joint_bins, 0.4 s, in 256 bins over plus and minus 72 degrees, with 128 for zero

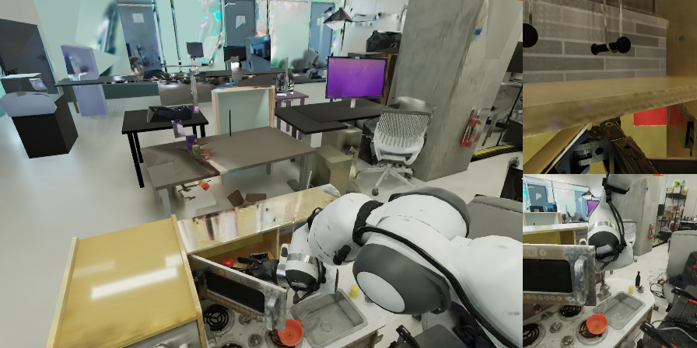R joints 35 47 -20 -106 150 124 -152, 715 299 262, 70 67 -25, -69 73 1, 46. Camera 37 474 991, 82 -32 -47, -36 -93 0

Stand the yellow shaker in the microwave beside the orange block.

131 112 115 104 111 126 131 167
